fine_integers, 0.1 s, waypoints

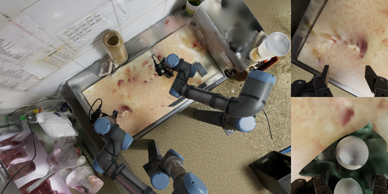R 582 -131 53, 0 0 -100, 98 -18 0, 58. L 479 360 272, 1 0 -100, 51 -86 0, 59. Camera 448 141 1447, 4 -2 -100, -55 -84 0
58239,-13104,5319,-24097,-20108,-31,5778,47931,36034,27209,30286,8328,90,5854

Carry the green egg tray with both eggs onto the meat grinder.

58177,-13162,5256,-24119,-20044,52,151,47945,36050,27178,30286,8316,79,5815
